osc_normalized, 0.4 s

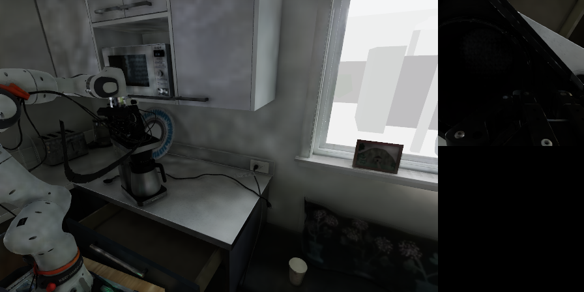R 486 119 527, 0 3 -100, -34 94 3, 19. Camera -299 -721 885, 86 35 -37, 37 -93 -2

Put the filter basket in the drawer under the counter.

[0.000, 0.001, 0.005, 0.007, 0.000, -0.001, 0.60]
